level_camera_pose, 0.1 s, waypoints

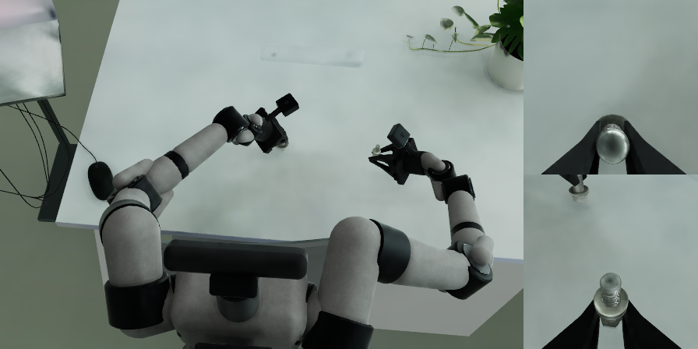R 282 1214 775, -76 47 44, 50 0 86, 17. L 51 1223 842, 55 78 31, 50 -1 -87, 19. Camera 1297, 0 86 51, 100 0 0
R570804444424547544550500586017 L513806461555578531550499413019

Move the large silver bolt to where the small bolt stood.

R570803444423547544550501587000 L534804457556578529547500411000
